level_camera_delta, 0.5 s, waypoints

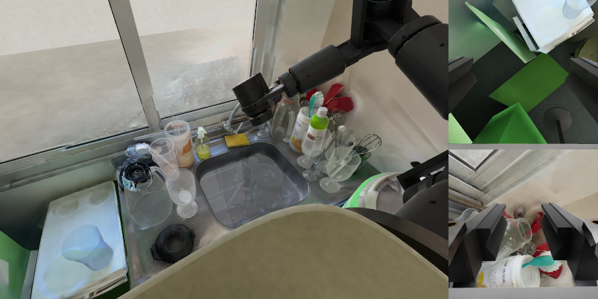R 181 417 709, 27 33 91, 57 -81 13, 34. L -573 320 59, -14 96 24, 97 18 -15, 78. Base. Head -32 46. Camera 730, 1 72 70, 100 -1 0

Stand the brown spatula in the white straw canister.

R464633448453483469502 L500500500500500500500 B500500500
